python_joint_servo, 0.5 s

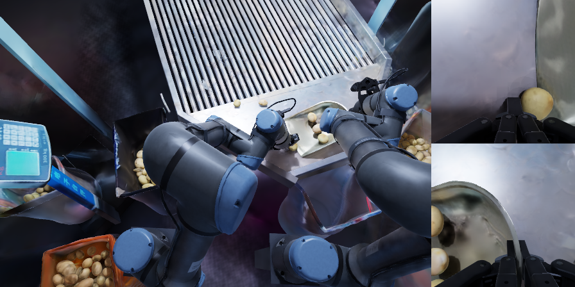R joints -102 -103 -120 -26 96 -25, 528 -473 99, 35 3 -94, 21 -98 5, 7. L joints -121 -119 -115 -18 74 -50, 414 -247 17, 11 -40 -91, 24 -88 41, 0. Camera -17 18 1014, 40 2 -92, 4 -100 0
right.servo_j([-1.784, -1.802, -2.101, -0.460, 1.680, -0.434])
right.gripper.move(0.007)
left.servo_j([-2.113, -2.074, -2.006, -0.313, 1.283, -0.871])
left.gripper.move(0.000)

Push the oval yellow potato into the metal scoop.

right.servo_j([-1.785, -1.802, -2.096, -0.471, 1.684, -0.434])
right.gripper.move(0.000)
left.servo_j([-2.108, -2.069, -2.014, -0.311, 1.280, -0.863])
